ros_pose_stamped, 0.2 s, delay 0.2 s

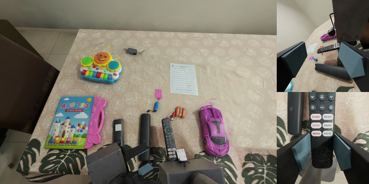R 374 -65 83, 26 11 -96, 11 -99 -8, 38. L 380 47 186, 46 -85 -26, -77 -24 -59, 60. Camera 374 65 608, 48 1 -88, 2 -100 0
right_pose: {position: {x: 0.3739, y: -0.0648, z: 0.0828}, orientation: {x: -0.988, y: -0.050, z: -0.136, w: 0.047}}
right_gripper: {position: 0.0381}
left_pose: {position: {x: 0.3804, y: 0.0465, z: 0.1858}, orientation: {x: 0.515, y: -0.603, z: 0.595, w: 0.128}}
left_gripper: {position: 0.0598}

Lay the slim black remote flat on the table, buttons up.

right_pose: {position: {x: 0.3661, y: -0.0601, z: 0.0369}, orientation: {x: -0.991, y: 0.004, z: -0.133, w: 0.001}}
right_gripper: {position: 0.0000}
left_pose: {position: {x: 0.3868, y: 0.0822, z: 0.1600}, orientation: {x: 0.754, y: -0.372, z: 0.511, w: 0.179}}
left_gripper: {position: 0.0595}
